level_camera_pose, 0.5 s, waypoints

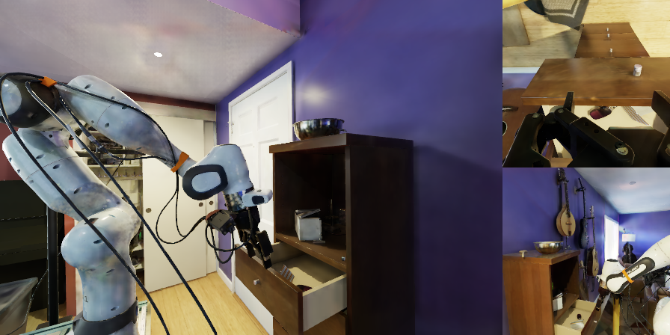R 23 272 568, 27 96 6, -46 8 88, 86. Camera 511, 0 0 100, 100 1 0
R506568392527596506454508588086

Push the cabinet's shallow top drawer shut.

R504581395522597513450500587086
